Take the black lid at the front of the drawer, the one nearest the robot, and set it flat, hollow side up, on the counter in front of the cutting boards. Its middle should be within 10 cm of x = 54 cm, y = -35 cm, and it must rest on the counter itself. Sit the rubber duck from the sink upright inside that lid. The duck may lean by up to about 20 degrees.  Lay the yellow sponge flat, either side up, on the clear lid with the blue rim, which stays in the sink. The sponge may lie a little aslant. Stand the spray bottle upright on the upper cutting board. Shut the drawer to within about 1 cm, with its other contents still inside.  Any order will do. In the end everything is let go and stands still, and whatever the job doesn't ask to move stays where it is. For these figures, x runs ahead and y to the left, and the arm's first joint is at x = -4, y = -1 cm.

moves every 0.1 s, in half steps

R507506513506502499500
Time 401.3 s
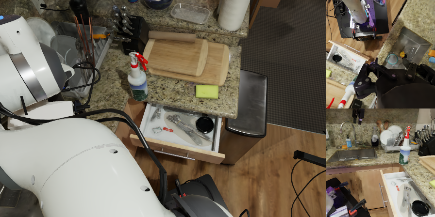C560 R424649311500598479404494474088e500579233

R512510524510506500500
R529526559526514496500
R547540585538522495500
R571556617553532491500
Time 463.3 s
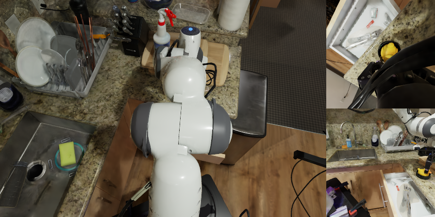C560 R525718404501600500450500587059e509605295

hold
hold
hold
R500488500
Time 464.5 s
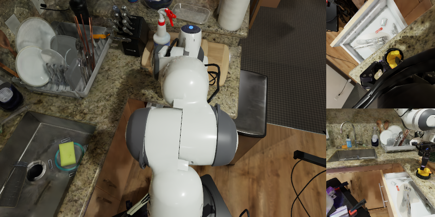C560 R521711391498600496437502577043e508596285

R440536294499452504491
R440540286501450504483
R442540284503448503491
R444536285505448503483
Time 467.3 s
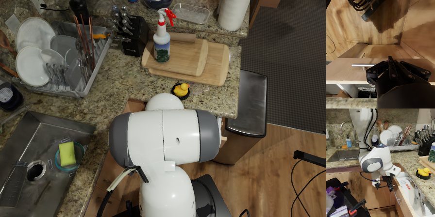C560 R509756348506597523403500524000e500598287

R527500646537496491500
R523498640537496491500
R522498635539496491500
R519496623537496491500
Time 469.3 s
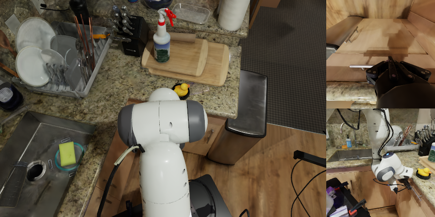C560 R517758383512584552403500522000e498615303

R495490505
R499490504
R499490504
R498488499500500500514
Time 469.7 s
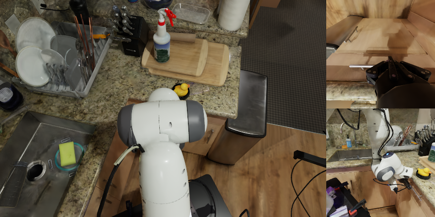C560 R516758383512584552402500522001e498615303

R496486491498500500507
R492480475496500501526
R498476457492502502517
R492468434486502503540
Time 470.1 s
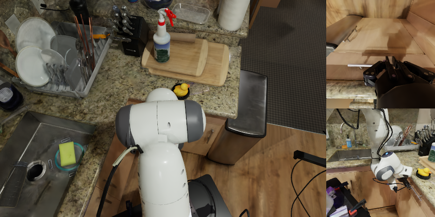C560 R515756383511584553402500521024e497614302

R491464412482502504540
R490466399479504505540
R488474392477502506540
R488484400476502504540
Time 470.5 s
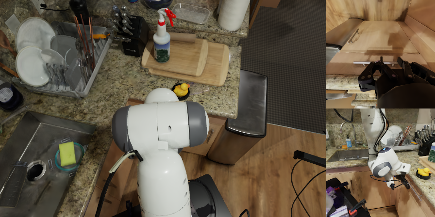C560 R513751377511586551402499521063e497607297

R491494410478502503530
R494502425480502503521
R498508439482502502511
R501512446484502502500
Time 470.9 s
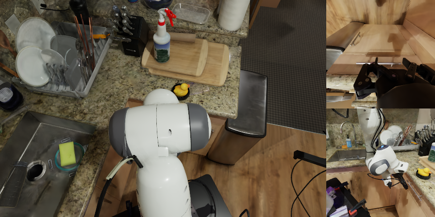C560 R512749372510587548402499521088e497604293

R501512452486502501500
R501514452486502501500
R501512454486502501500
R501510461488502501500
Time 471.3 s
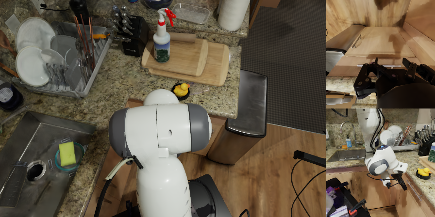C560 R512750369510589545402500522088e497603293

R500504473492502502500
R501500485
R499498496
hold
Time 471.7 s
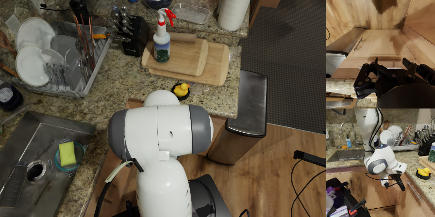C560 R512750366510590542403500523088e498601291

R501502504
R501502504
R501504504
R501504504
R501504504
R501504504
R501502504
R499504504
R499502504
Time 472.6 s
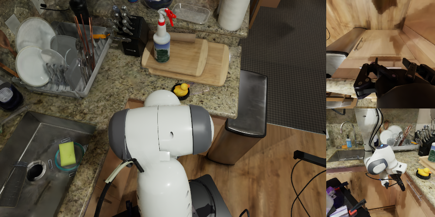C560 R513750366510590542403500523088e498601291

R497502505
R499502504
R499502504
R501502504
R501502504
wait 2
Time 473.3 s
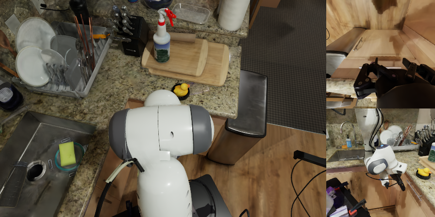C560 R512750366510590542403500523088e498601291

hold
hold
hold
hold
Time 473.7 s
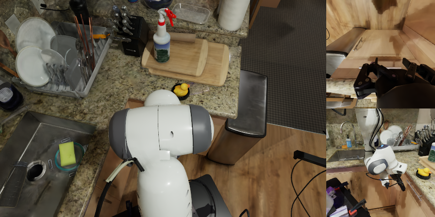C560 R512750366510590542403500523088e498602292

hold
hold
hold
hold
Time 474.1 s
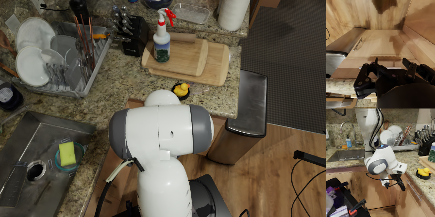C560 R512750366510590542403500523088e498602292

hold
hold
hold
hold
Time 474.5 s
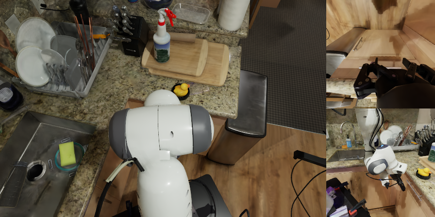C560 R512750367510590542403500523088e498602292

done
